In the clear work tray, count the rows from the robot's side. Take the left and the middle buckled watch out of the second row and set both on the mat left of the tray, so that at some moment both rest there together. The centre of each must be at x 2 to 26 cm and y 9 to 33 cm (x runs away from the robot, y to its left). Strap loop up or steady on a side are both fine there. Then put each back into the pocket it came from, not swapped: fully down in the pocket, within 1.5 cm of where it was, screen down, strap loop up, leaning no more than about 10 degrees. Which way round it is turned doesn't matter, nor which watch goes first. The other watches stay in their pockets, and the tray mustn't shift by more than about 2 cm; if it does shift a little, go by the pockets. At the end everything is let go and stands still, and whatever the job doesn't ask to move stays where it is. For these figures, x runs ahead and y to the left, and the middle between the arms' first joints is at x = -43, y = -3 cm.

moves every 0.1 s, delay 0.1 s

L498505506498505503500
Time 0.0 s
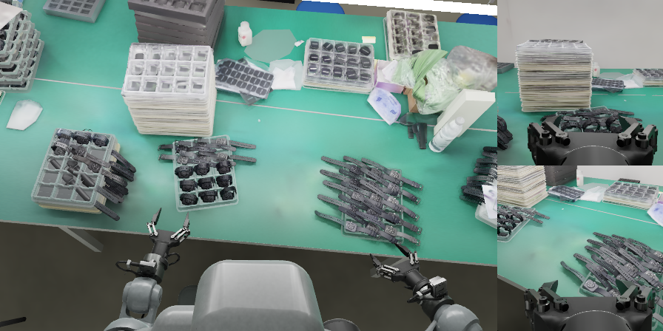C565 R607801319470559575593500537090e572782197 L445799350515527595599498485090e419779192

L496509512497511506500
L490511518497514508491
L490513519496515509491
L489514519496514510489
L489513519496514509493
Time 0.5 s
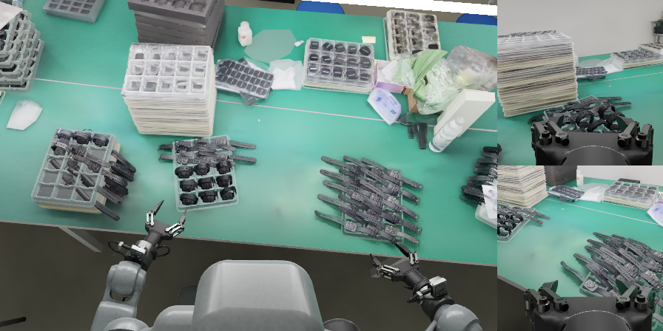C565 R607801319470559575593500537090e572782197 L444804356533535588592507462081e403779204

L490514519495515509491e454489542
L489514520495515509494e455486544
L491515519495515509492
L490515519496515509494
L490514519496515509491
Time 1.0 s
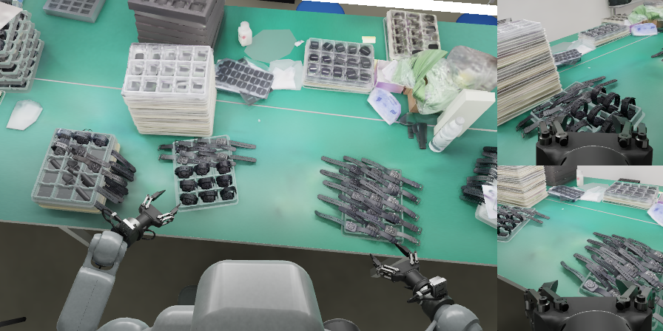C565 R607801319470559575593500537090e572782197 L440811365549548572576517437069e383774226

L489515519495515510494
L490514520495515509492
L490514520496515509494
L489515520496514509491
L489514520495514509494
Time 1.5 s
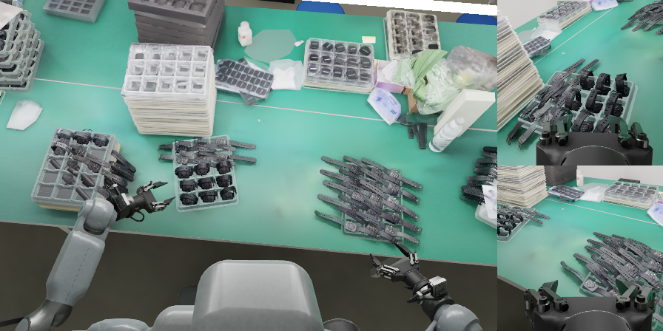C565 R607801319470559575593500537090e572782197 L437818374559562552551522417057e375768249

L489514520495515509492
L490513520496514508494
L493508513497508505500
L494507511498506504494
L495508510498508505495
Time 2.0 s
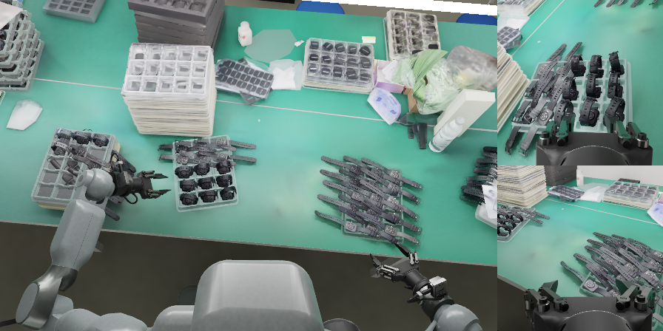C565 R607801319470559575593500537090e572782197 L433824382559573534527521406047e377766269

L496507511497508505500
L496505509498506503500
L496504507498504502495
L496506505498504503495
L497504506499505503500
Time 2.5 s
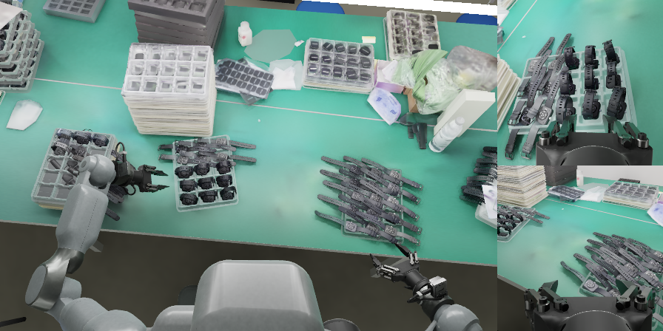C565 R607801319470559575593500537090e572782197 L432827386558578524515519403041e380764280

L497504506498505503500e501490516
L497504506498504503500e501488517
L497503504499502502500
L498502501
hold
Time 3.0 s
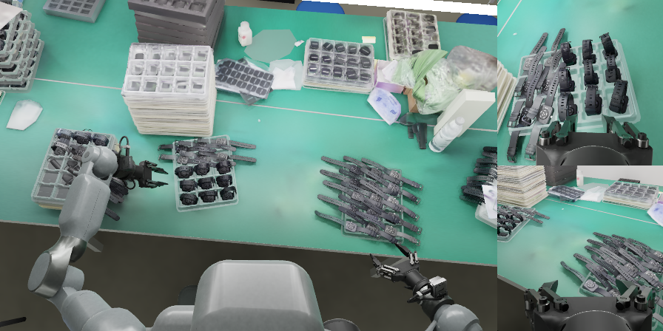C565 R607801319470559575593500537090e572782197 L431829388556581519507518402039e382761286

hold
hold
L509508501500503500500
L518516503500505500500
L525522503500506500500
L523522505500506500500
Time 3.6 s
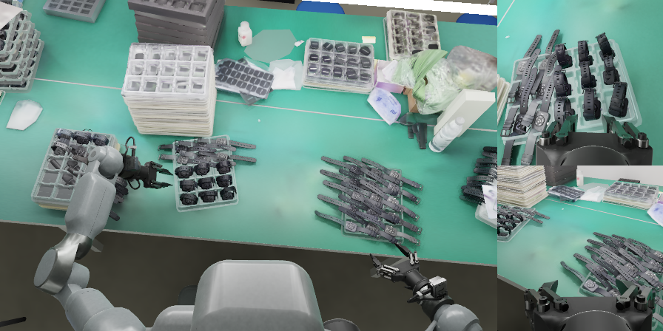C565 R607801319470559575593500537090e572782197 L436833388557581516502518402039e385762289

L513514503500503500500
L510512503500502500500e506497509
L510514503500503500500e507497510
L512515502499503500500
L509510502
